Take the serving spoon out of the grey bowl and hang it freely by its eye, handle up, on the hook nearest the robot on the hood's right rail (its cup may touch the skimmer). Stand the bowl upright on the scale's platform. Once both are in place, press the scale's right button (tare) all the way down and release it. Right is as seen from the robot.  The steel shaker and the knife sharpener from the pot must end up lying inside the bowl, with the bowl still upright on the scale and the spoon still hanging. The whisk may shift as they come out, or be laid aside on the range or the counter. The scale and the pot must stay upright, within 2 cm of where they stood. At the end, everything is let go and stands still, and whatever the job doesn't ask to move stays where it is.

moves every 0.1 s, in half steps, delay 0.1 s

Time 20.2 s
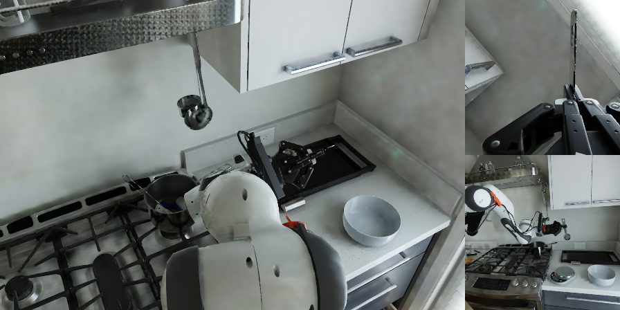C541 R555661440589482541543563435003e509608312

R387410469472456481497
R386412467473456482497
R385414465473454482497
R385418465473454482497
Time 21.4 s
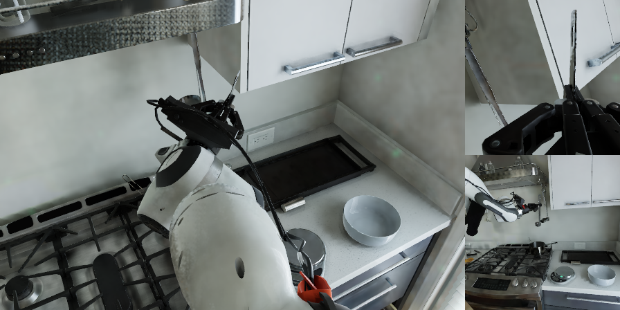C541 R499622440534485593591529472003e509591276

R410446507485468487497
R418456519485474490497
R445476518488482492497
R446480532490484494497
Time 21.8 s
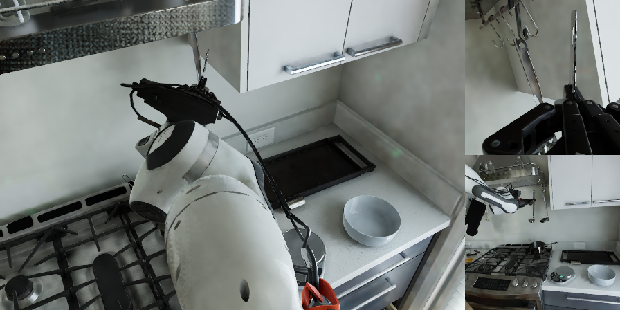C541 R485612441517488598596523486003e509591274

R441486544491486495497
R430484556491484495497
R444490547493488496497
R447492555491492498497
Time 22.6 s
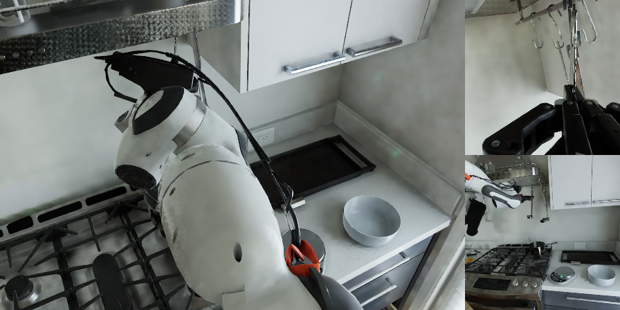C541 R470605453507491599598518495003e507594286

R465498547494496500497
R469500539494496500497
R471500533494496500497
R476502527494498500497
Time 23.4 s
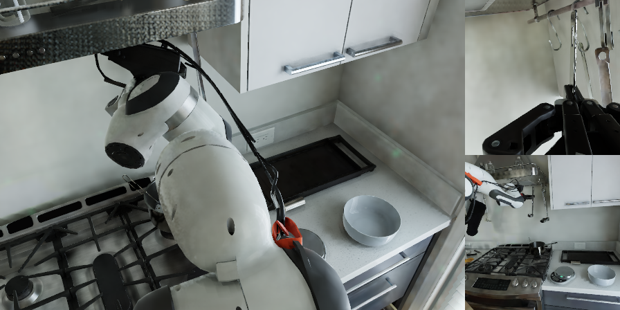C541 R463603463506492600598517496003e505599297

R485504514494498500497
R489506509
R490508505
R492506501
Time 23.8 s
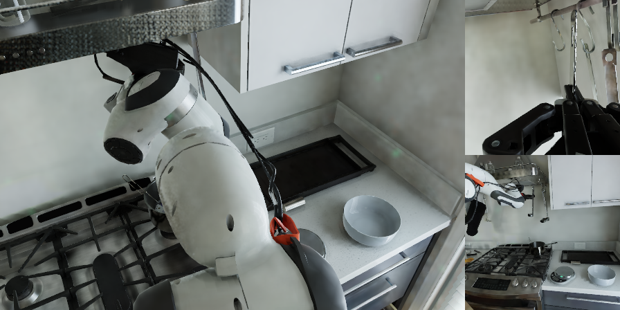C541 R462603464505492600598517496003e505600299

R493506499
R493506499
R496506499
R497504500
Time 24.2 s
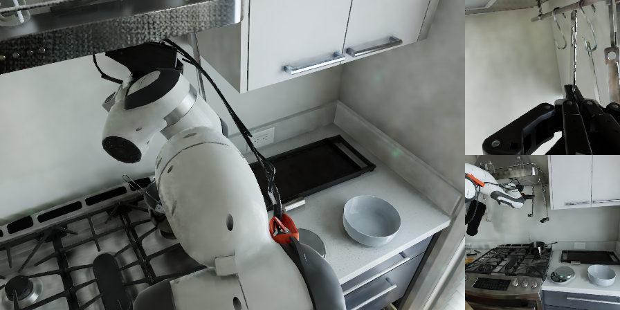C541 R461603464505493600598517496003e504600299

hold
hold
hold
hold
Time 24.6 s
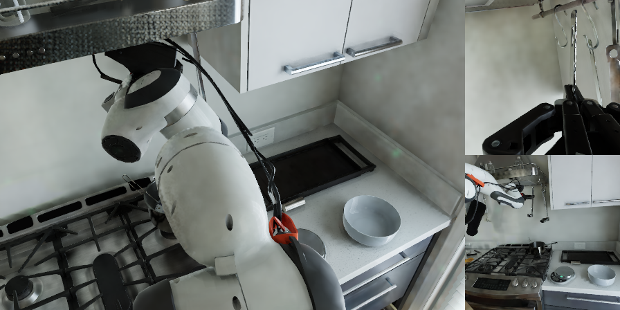C541 R461604464505494600598517496003e504600299

hold
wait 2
R522504514500496503497
R540506524499492504497
R543504527499492504497
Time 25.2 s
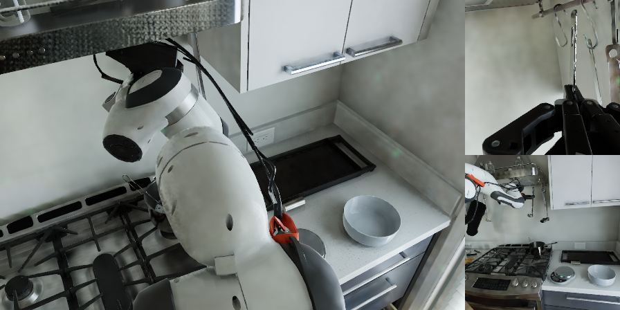C541 R462604465504495600599517497003e505600300

R547504528500494506497
R540504524500494506497
R531504519500494506497
R527502515500494506497
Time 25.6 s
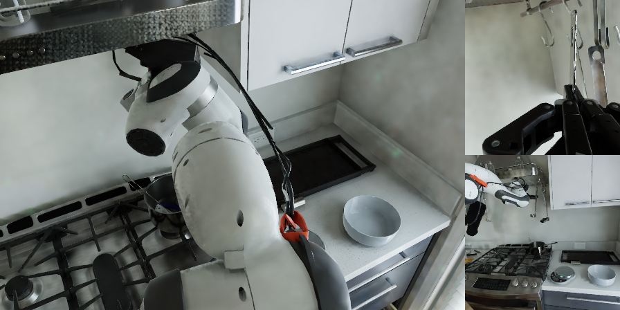C541 R469605469501497600598518499003e507602302

R524502512500496506497
R521502510502496504497
R520502507502498504497
R520502507
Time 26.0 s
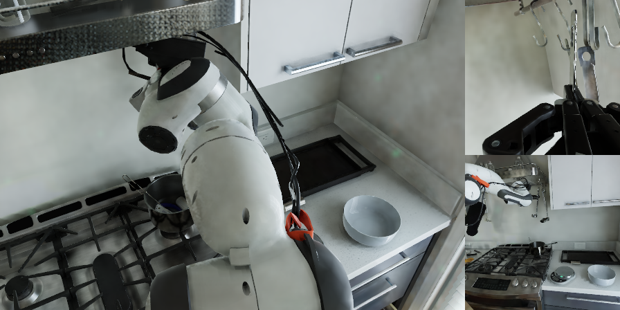C541 R472606470500497600598518500003e507602304

R522502505
R519502506502498504497
R513500503502496504497
R509500502
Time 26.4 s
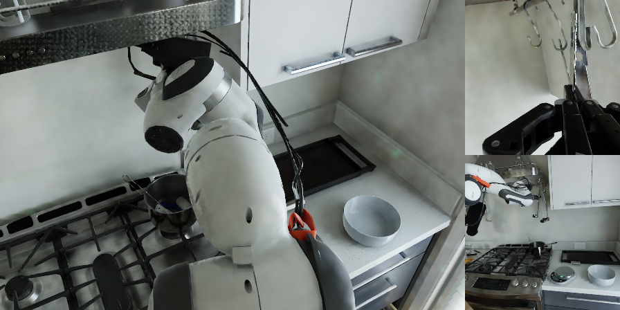C541 R474606471500497600598518500003e508603304

R506498502
R504498501
hold
hold
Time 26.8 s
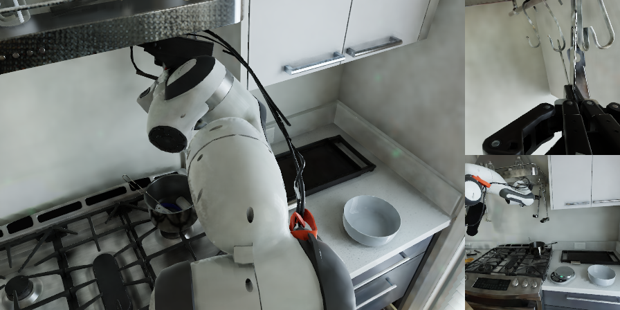C541 R475606471499497600598519501003e508603305

hold
hold
hold
hold
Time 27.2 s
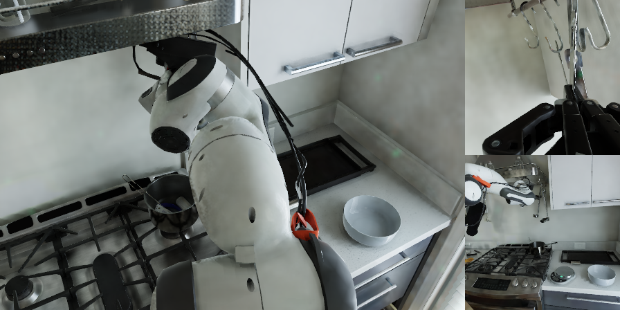C541 R475606471499496600598520502003e509603305

hold
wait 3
R507500498
R511500496
R515500497
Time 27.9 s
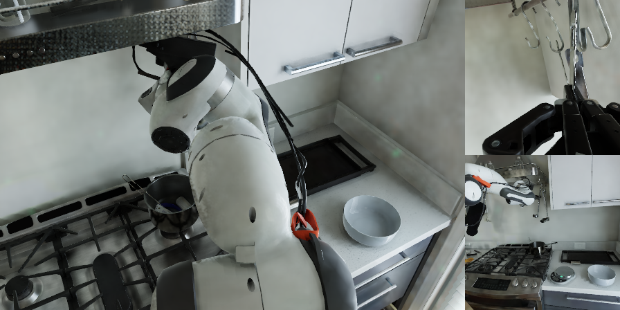C541 R476606471499496600598520502003e509603305

R517500496
R515500495
R512500495
R511500494500500497497
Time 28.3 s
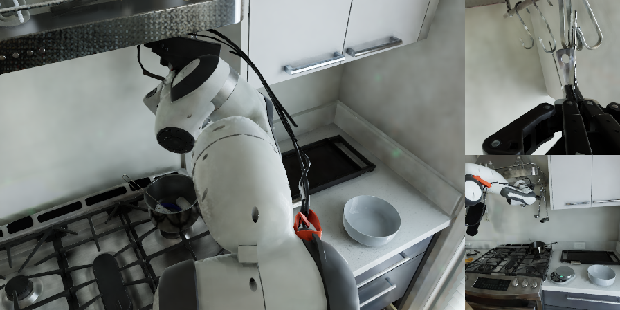C541 R478606472499496600598520502003e509603305

R511498494
R508498494
R504498493
R502496491
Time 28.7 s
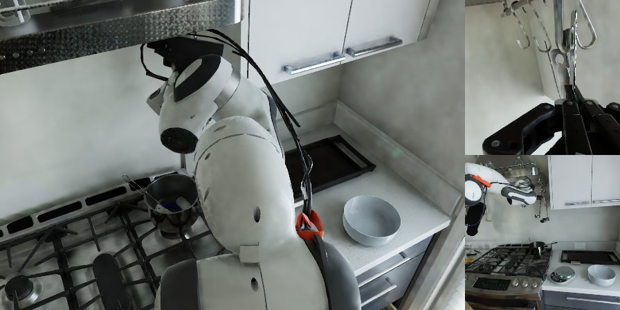C541 R479607472499496600598519502003e510603305

R499496492
R499496492
R501496493
R501496493
R501496493
R502498494
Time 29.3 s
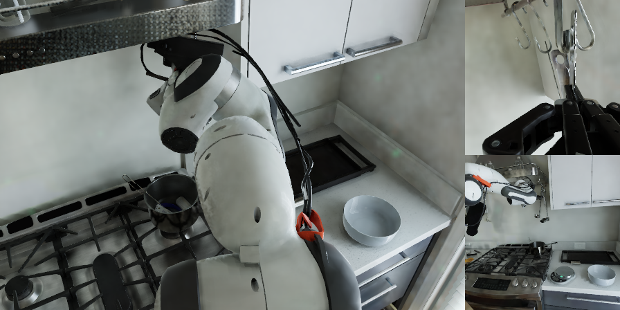C541 R479606471499496600598519502003e510603304

R502502494
R503504497
R503506497
R503506497
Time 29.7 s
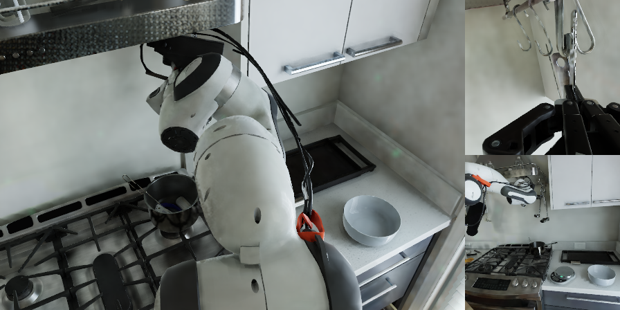C541 R479606471499496600598519502003e510602304

R503506497
R503502497
hold
hold
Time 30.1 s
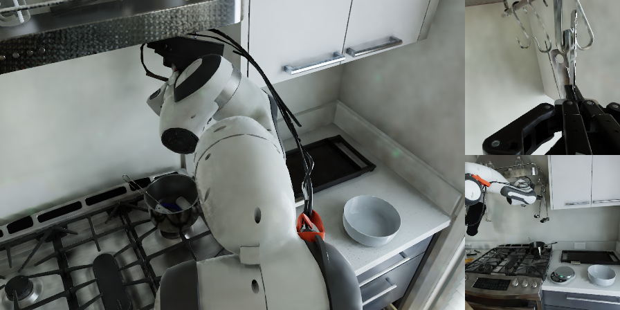C541 R479606471499496600598519502003e510602304

hold
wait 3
R507504501497500495497
R511510499495502488497
R515514497492502482497
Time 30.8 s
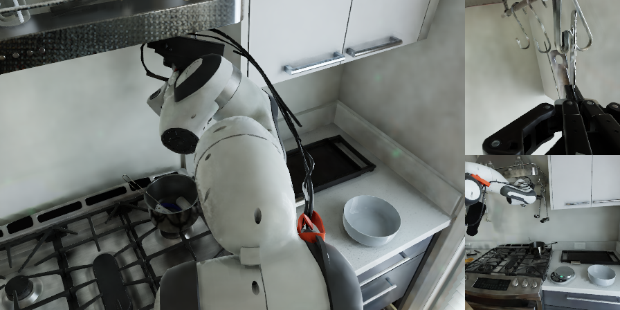C541 R480606471499497600598518502003e510602304

R515516495487502478497
R514516493487502475497
R512514492488502474497
R509514492489502472497
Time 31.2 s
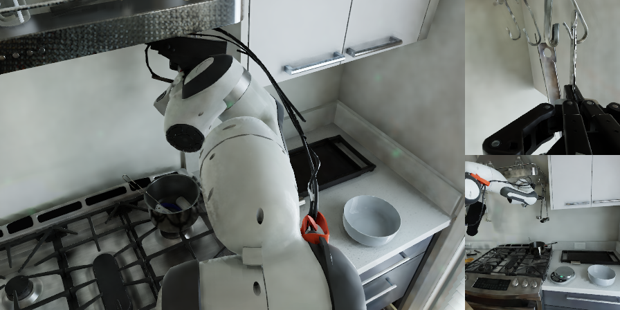C541 R484608470501501600600510499003e510602303

R508514494492502472497
R502510494493502478497
R502510494494500479497
R504510495496500478497
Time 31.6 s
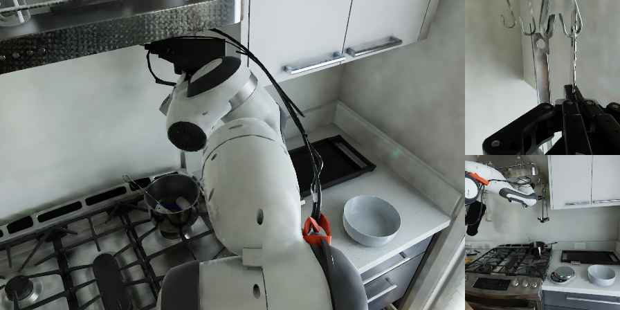C541 R486610470503504600600499497003e510601302

R501508496494500482497
R501510496496500480497
R501510496496500480497
R497508497496498483497
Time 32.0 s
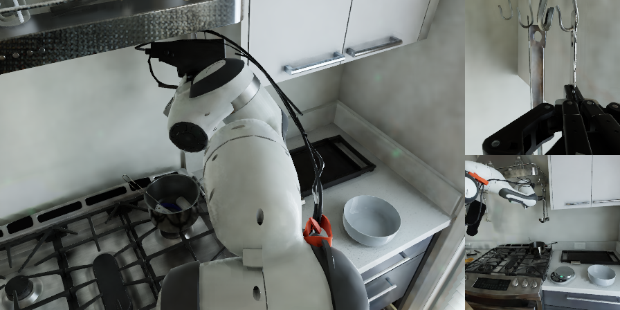C541 R488611469504506600600492496003e511601302

R494504498498498487497
R491502498499498492497
R489500498498498493497
R489500498498498493497
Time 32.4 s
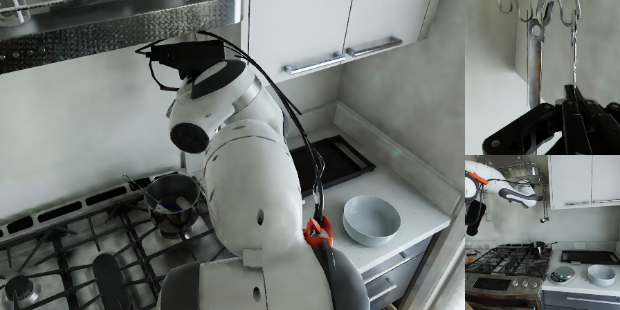C541 R489612469504506600599488496003e510601302

R489500498498498493497
R490500499
R494502500
hold
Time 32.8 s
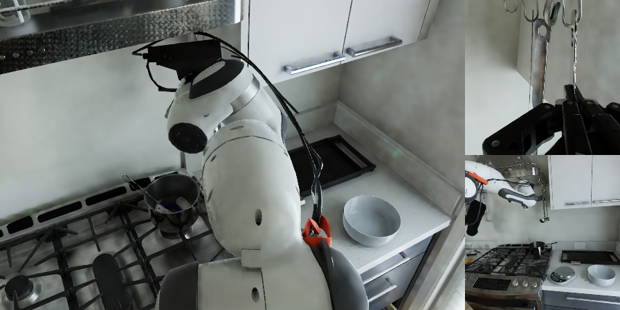C541 R487612469504506600599485497003e510601301

hold
hold
hold
hold
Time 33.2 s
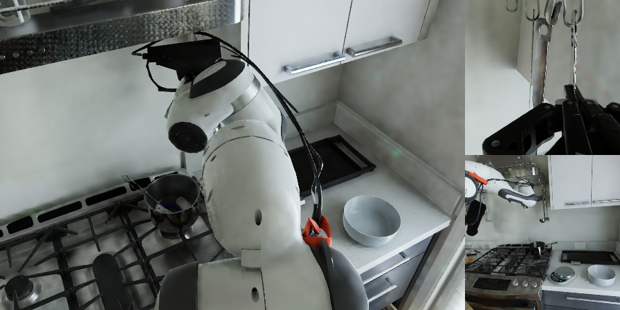C541 R488612469504507600599485497003e510601301

hold
R499500502500500500527
R499500502500500500527
R499500502500500500526
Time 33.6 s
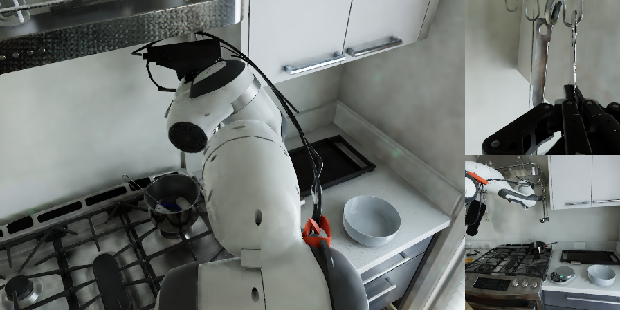C541 R487612469504507600599485497013e510601301

R500500500500500500517
R500500500500500500509
hold
hold
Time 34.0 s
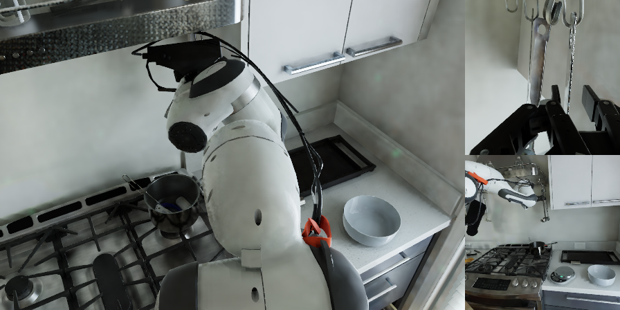C541 R487612469504507600599485497030e510601301

hold
hold
hold
hold
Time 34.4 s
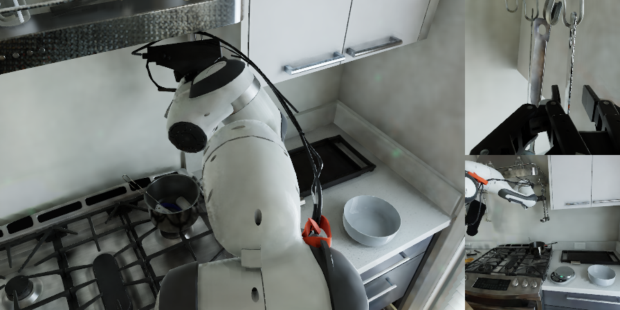C541 R487612469504507600599485497030e510601301

hold
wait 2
R499498470
R498496441
R498496438
